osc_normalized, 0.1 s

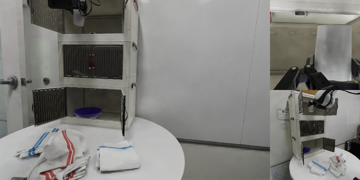R 786 98 678, 95 10 -29, -10 99 1, 62. Camera 47 -354 347, 98 16 -12, 16 -99 3

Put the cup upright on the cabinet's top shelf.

[0.087, 0.003, -0.009, 0.000, -0.021, 0.001, 0.52]
